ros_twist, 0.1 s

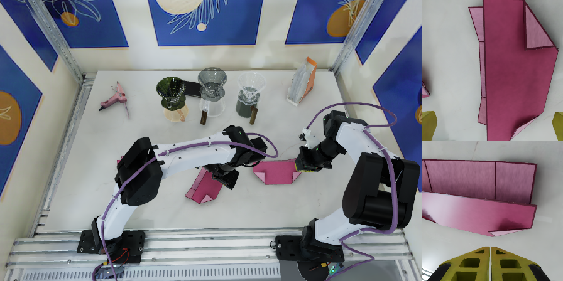R 245 -298 65, -2 32 -95, 4 -94 -32, 0. L 210 2 86, 16 32 -94, -39 -85 -35, 92. Camera -124 -14 851, 52 2 -86, 3 -100 -1

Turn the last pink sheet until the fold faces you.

right_twist: {linear: {x: 0.000, y: 0.000, z: 0.000}, angular: {x: -0.02, y: 0.02, z: 0.02}}
right_gripper: {position: 0.000}
left_twist: {linear: {x: 0.000, y: 0.000, z: 0.000}, angular: {x: 0.00, y: 0.04, z: 0.01}}
left_gripper: {position: 0.092}
